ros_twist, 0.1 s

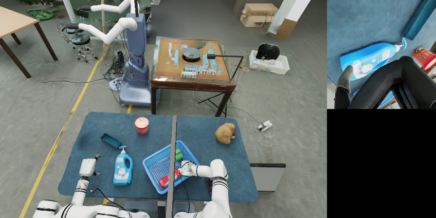R 300 -354 37, 7 1 -100, 19 -98 0, 77, tips 0 76 140, -11 142 157, -15 76 85, -31 80 76, -49 80 72. L 322 414 172, 42 -37 -82, 89 1 45, 96, tips 7 64 141, 20 153 141, 24 82 98, 35 81 74, 51 81 66. Camera -63 19 1266, 62 -1 -79, 1 -100 3

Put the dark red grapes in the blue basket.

right_twist: {linear: {x: -0.005, y: 0.005, z: -0.016}, angular: {x: 0.02, y: 0.02, z: -0.03}}
right_gripper: {position: 0.041}
right_thumb: {thumb_x: 0.007, thumb_y: 0.062, thumb_z: -0.045}
right_index: {index_x: -0.006, index_y: -0.073, index_z: 0.000}
right_middle: {middle_x: 0.000, middle_y: 0.000, middle_z: 0.000}
right_ring: {ring_x: 0.000, ring_y: 0.000, ring_z: 0.000}
right_little: {little_x: 0.000, little_y: 0.000, little_z: 0.000}
left_twist: {linear: {x: 0.000, y: 0.000, z: 0.000}, angular: {x: 0.00, y: 0.00, z: 0.00}}
left_gripper: {position: 0.096}
left_thumb: {thumb_x: 0.000, thumb_y: 0.000, thumb_z: 0.000}
left_index: {index_x: 0.000, index_y: 0.000, index_z: 0.000}
left_middle: {middle_x: 0.000, middle_y: 0.000, middle_z: 0.000}
left_ring: {ring_x: 0.000, ring_y: 0.000, ring_z: 0.000}
left_little: {little_x: 0.000, little_y: 0.000, little_z: 0.000}
